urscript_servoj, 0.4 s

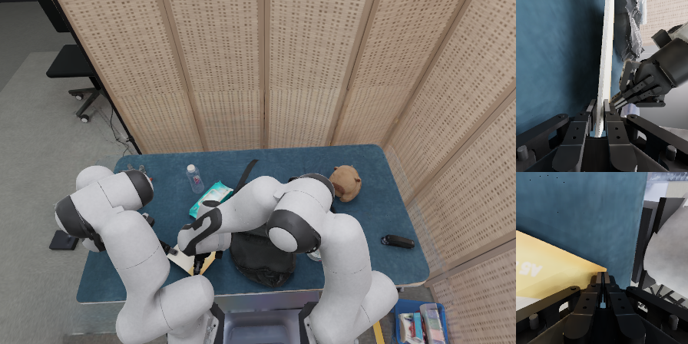R joints 30 32 31 -127 37 146 73, 170 255 29, -51 27 -82, -85 -4 52, 1. L joints 25 35 19 -128 -31 91 50, 252 360 41, -33 -87 -37, -21 -31 93, 9. Camera -115 -6 1145, 57 1 -82, 0 -100 -2
servoj([0.5289, 0.5503, 0.5461, -2.2206, 0.6408, 2.5524, 1.2731]) # right
rq_move(251) # right
servoj([0.4299, 0.6066, 0.3259, -2.2405, -0.5392, 1.5851, 0.8713]) # left
rq_move(228) # left

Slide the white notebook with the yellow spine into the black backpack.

servoj([0.5243, 0.4046, 0.4943, -2.2696, 0.6036, 2.4793, 1.3265]) # right
rq_move(210) # right
servoj([0.4380, 0.6109, 0.3254, -2.2292, -0.5395, 1.5404, 0.8544]) # left
rq_move(254) # left
